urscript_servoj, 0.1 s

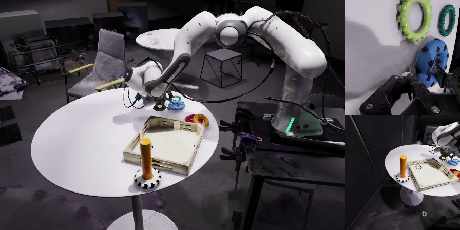R joints -4 59 1 -76 -31 100 -122, 576 -171 26, -50 -48 -72, -51 -51 70, 37. Camera 405 1069 741, 11 -84 -53, -99 -13 0
servoj([-0.0731, 1.0313, 0.0093, -1.3315, -0.5438, 1.7494, -2.1362])
rq_move(147)

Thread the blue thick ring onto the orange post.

servoj([-0.0755, 1.0230, 0.0069, -1.3590, -0.5484, 1.7780, -2.1222])
rq_move(231)
